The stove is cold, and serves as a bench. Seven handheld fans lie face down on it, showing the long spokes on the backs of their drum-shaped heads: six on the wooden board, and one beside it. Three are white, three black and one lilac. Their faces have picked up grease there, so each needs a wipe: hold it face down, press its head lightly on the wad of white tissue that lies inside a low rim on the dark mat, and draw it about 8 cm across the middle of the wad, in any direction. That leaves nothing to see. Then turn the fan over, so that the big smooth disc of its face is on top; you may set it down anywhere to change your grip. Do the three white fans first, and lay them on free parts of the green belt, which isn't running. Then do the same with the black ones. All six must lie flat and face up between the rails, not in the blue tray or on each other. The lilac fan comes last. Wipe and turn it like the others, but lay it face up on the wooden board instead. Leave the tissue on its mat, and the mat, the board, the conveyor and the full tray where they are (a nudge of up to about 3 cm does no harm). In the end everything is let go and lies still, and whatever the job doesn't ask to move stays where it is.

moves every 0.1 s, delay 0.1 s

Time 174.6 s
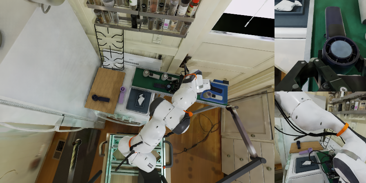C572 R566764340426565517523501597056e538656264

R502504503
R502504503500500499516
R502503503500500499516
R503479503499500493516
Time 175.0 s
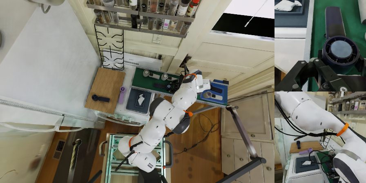C572 R566764340426565517523501597059e538656264

R502455501497500487510
R487440495495500482500
R469432488493500479500
R452448480493500481500
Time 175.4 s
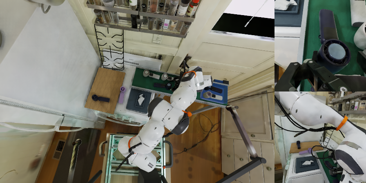C572 R568756345433572517523499597072e534652262

R442468473494500485500
R441487467495500488500
R444499464495501490500
R446502464495501490500
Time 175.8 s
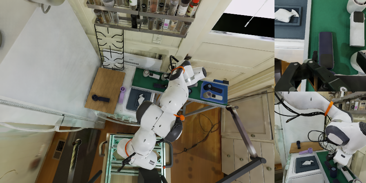C572 R554746346444581514522498598072e520638255

R447500465495501490500
R446497467496500490500
R445495468496500490500
R447495469497500490500
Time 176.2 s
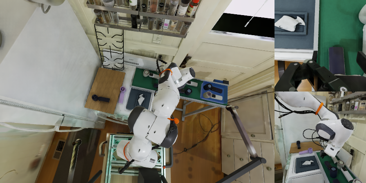C572 R539748342450586512522499598072e512632248

R447495469497500490500
R448496468497500490500
R450496468497500490500
R450496469497500490495
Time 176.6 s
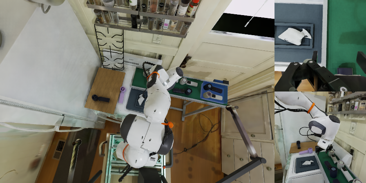C572 R522748340458591509521500598072e505627240

R451496469497500490495
R452497470497500490500
R453497470498500490500
R453498471498500490500
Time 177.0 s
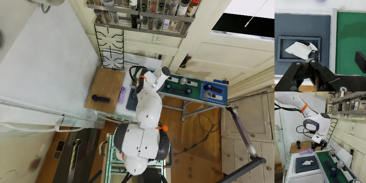C572 R509747337465593507521501598067e501625235

R455498471498500490500
R456498471498500490500
R456498472498500490500
R458498473499500490500
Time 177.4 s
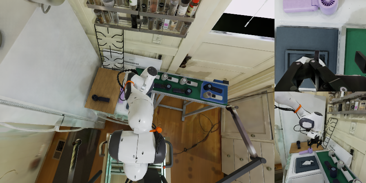C572 R494747334472596505520501598067e497623230

R458499473499499489500
R459499474499499489500
R460499474499500489500
R461499475499500490500
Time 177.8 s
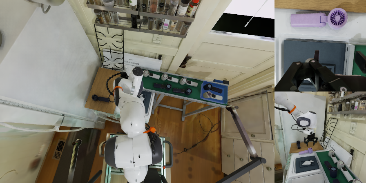C572 R479748332480598503519501598067e494623227

R462499476499500490500
R464499477499500489500
R464499479499500489500
R463498480500500489500
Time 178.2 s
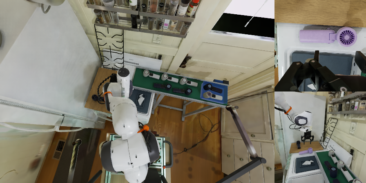C572 R464748328488599501519502598067e491623226

R463498483499499490500
R463499484499499489495
R463501485498500489495
R464502486497500489500
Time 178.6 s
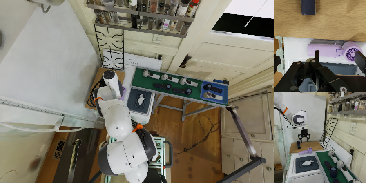C572 R448747324497600501518499598062e488623227

R463504486497500489500
R463506488497500489500
R464507489497499488500
R464511489497499488500
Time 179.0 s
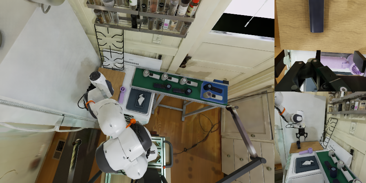C572 R436748321503600499518500598062e485624230

R465514490497499488500
R468516492498500488500
R480513495498500490500
R486513496499500491500
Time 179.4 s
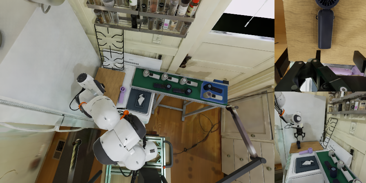C572 R422751319511599497517501599062e480627238

R491512497499500492500
R493511497500500492500
R494510496500499492500
R496508496500499492500
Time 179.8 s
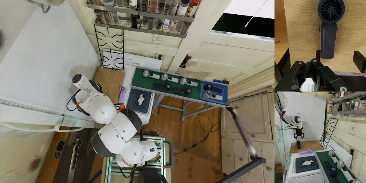C572 R416755318515599496518502598062e477630244

R498506496500499493500
R500505497500499493500
R502504497501499493500
R502504497501499493500
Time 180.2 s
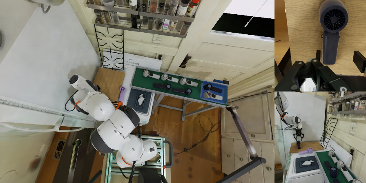C572 R413757318517598495518502598062e475632247

R502504496501499493500
R504502496501499494500
R507500497501499494500
R509499497501499495500
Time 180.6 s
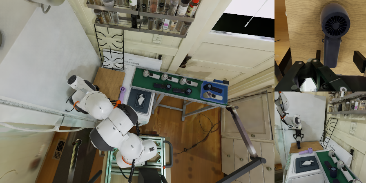C572 R411759317518598494518502598062e474634249

R511498498501499495500
R511498497501499495500
R511498497501499495500e496497492
R509498497501499496500
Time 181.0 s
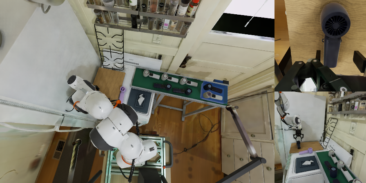C572 R411759317520598494518502598062e473634249

R507498498501499497500
R505496499
R504496500
R504496500
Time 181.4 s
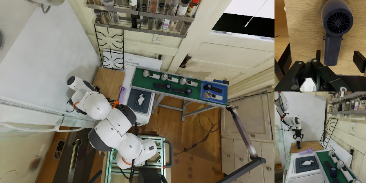C572 R412759317523597495517501599062e472634249

R503497500
R502499498
R501501498
R501502497
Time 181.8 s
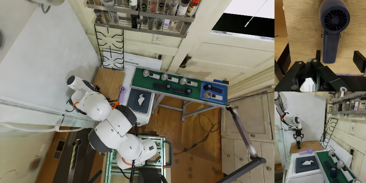C572 R413758317523597495517501599062e472633248

R500502498
hold
hold
hold
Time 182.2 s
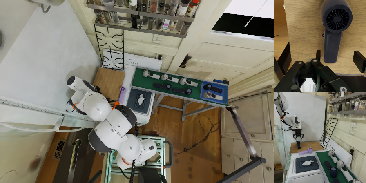C572 R413759317524597495517501599062e472634248

hold
R502515500
R505530500
R507542500
R508548500
R507549499
R502536501
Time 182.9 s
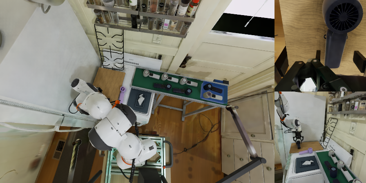C572 R417769315523597495516501599062e471635250

R498523502e491508508
R495511504e492505504
R494506504
R493504502
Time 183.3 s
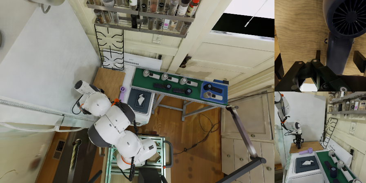C572 R418774315524597495516501599062e470636252

R494504502
R495504502500501501460
R496504502500501501460
R497504501500501501460
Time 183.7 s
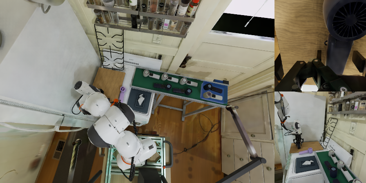C572 R418774316523597496516500599054e470636252

R497503501500501500460
R498502501500501500461
R498502501500500500461
R498502501499500500461
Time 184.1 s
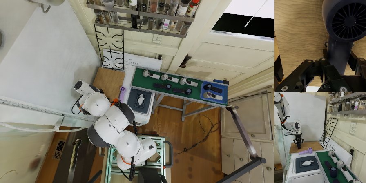C572 R417774316523597496516500599039e469637252

R498502500
R498502500
R499502500
R499502500
R499478500
R499454500
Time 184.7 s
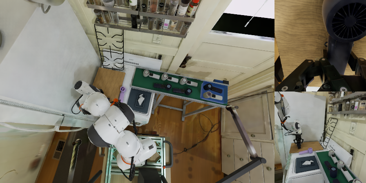C572 R417774316523597496517500599039e470636252

R508433498
R518417494500499498490
R520431492
R534450488500500498490
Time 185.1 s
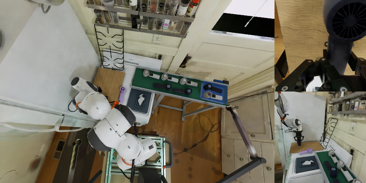C572 R416761318523597495519501598039e472634248

R546470485499501497490
R556483482498501496490
R562489482498502496490
R563489481498502496490
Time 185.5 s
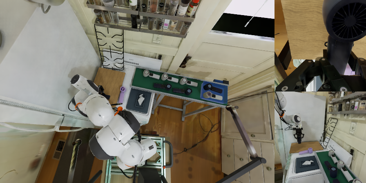C572 R425754316525597494521500598039e476629241

R562488481499502496490
R561488480499502496490
R561487480500502497490
R560488481500501497490
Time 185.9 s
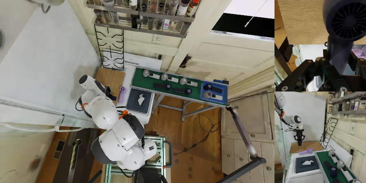C572 R440754314528596491526501596039e480627237

R561488481500501497490
R561489482501501497490
R561489483501501496490
R561490484501500496490
